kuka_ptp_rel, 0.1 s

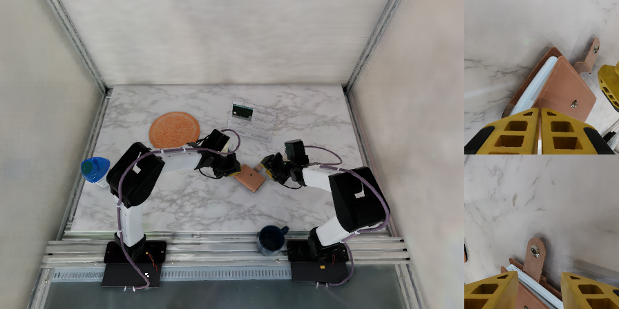R joints 17 89 32 3 -24 63, 308 -150 29, 43 53 -73, -48 -55 -68, 31. L joints -40 112 65 -12 25 -53, 291 -43 32, 7 -63 -77, 7 -77 63, 0. Camera -173 -10 954, 51 -1 -86, -1 -100 1

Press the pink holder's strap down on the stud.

R: GRIP(29.9)
L: PTP_REL {A1 0.05, A2 0.06, A3 0.12, A4 -0.15, A5 0.05, A6 0.15}
